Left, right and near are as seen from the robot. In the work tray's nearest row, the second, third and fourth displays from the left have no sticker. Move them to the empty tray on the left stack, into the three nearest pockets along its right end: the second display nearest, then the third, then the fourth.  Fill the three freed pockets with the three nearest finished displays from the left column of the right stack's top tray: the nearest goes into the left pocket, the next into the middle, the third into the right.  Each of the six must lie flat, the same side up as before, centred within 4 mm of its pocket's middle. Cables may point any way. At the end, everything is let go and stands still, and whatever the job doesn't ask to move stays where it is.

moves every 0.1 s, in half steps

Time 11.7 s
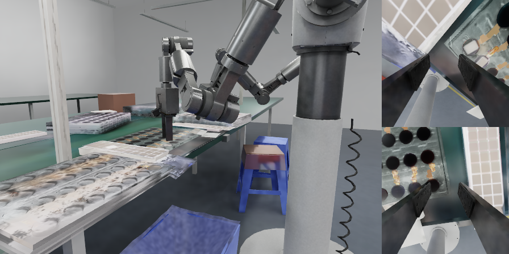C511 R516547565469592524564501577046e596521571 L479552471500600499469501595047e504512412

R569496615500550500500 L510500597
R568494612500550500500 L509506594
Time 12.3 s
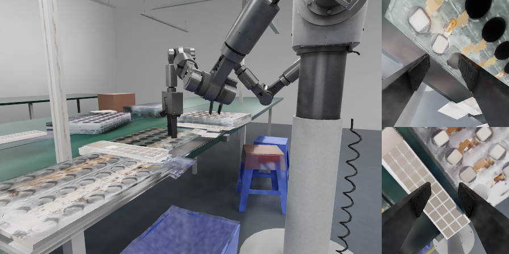C511 R538546601487592537595501531046e605523582 L481557501500600499469500595047e505500431

R557506593500522500500 L506516554
R540512562500512500500 L505514535502498501500
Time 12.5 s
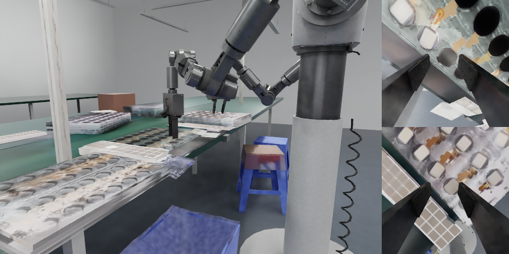C511 R543546611490592538597501523046e608524586 L482558506500600500469500595047e506497435

R521516533 L502516516e485484500
R508516512 L501514507e479484493
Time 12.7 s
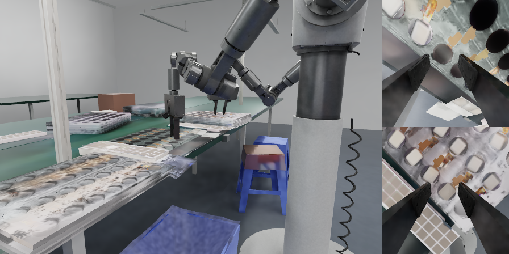C511 R545548613490592538597501523046e611524587 L483560508500600500468500595047e505496435

R501516503 L499514497
R500512500 L498510499
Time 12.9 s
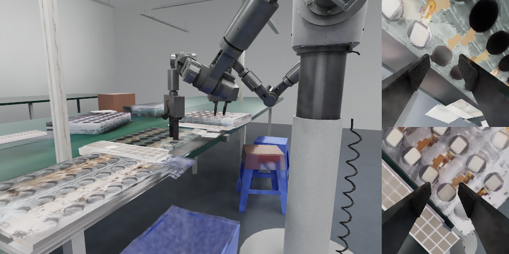C511 R545549613490592538597501523046e612525587 L482560508499600501468499595047e504495434

R501506498 L500508500
L500504500
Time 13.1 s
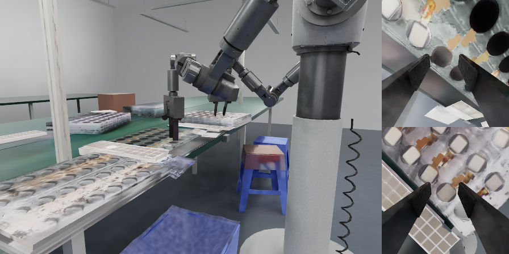C511 R545550613490592538597501523046e612525587 L482561508499600501468499595047e504495434

Le490492498
Le490492498
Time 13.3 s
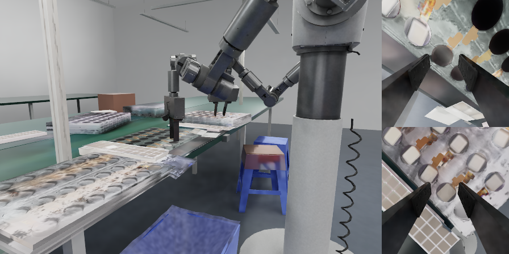C511 R545550613490592538597501523046e612525587 L483562508500600500468500595047e503495434

hold
hold
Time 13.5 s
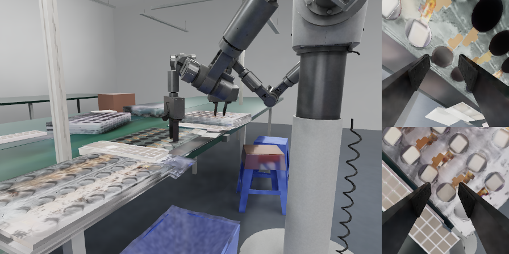C511 R545550613490592538597501523046e612525587 L483562508499600500468500595047e503495434

hold
hold
R502510501 L499508497
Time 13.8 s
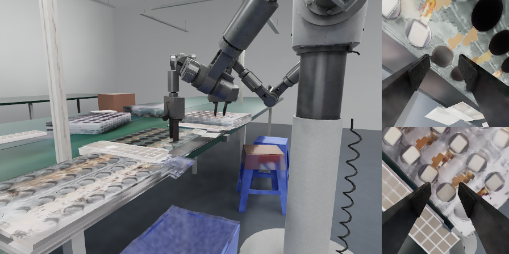C511 R545550613490592538597501523046e612525586 L482562508500600500468499595047e503495434

R504516502 L499516493
R504516502 L499516493
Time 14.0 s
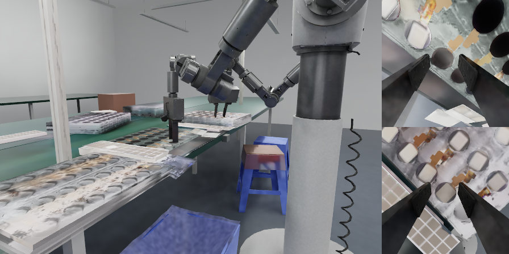C511 R545552613490592538597501523046e613526586 L482563507499600501468499595047e503495433

R504516502 L498514495
R502510501 L498510499
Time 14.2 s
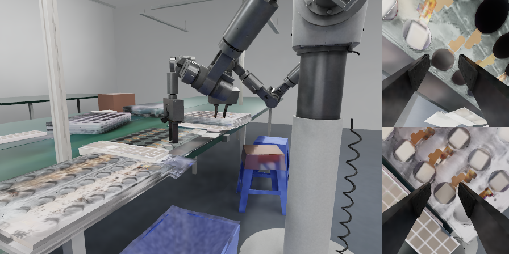C511 R545553613490592538597501523046e614527586 L482564507499600501468499595047e503496433

R500506500 L500508500
R500502500500502500495 L500502500500500500495
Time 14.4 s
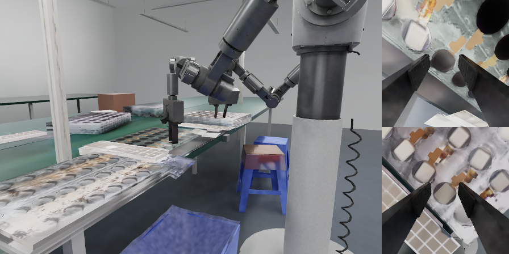C511 R546554613490592538597501523045e615527586 L482565507499600501468499595046e503496433

R500502500500502500495 L498500499500500500495
R500500500500500500492 L500500500500500500492
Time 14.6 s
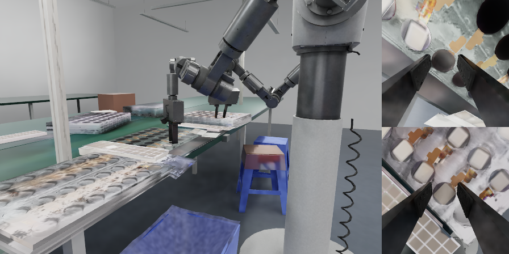C511 R546554613491592538598501522041e615527586 L482565507499600501468499595041e503496433

R500500500500500500492 L500500500500500500492
R500500500500500500493 L500500500500500500493
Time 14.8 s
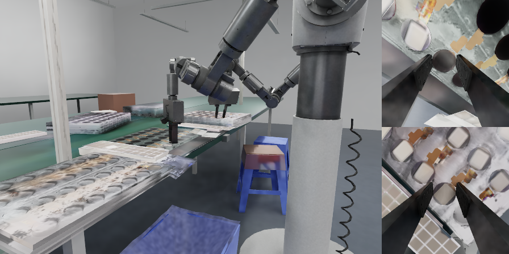C511 R546554614491592538598501522039e615527586 L482565507499600501468499595037e503496433

R500500500500500500495 L500500500500500500495
R500500500500500500495
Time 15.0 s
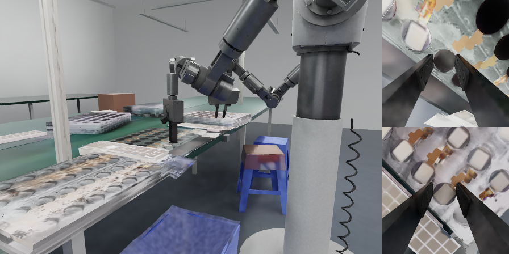C511 R546554614491592538598501522038e615527586 L482564507499600501468499595034e503496433

R500500500500500500506
hold
